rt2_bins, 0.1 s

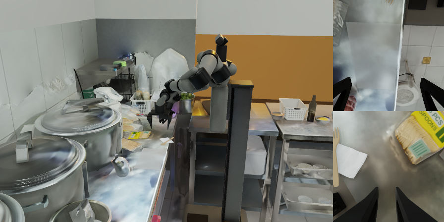R 344 -79 88, 31 47 -83, 84 -54 0, 22. L 307 196 168, 1 2 -100, -100 -4 -1, 89. Camera 19 1730 833, 15 -93 -34, -99 -16 0

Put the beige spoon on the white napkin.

0 134 124 130 128 128 126 191 128 128 128 128 128 128 2
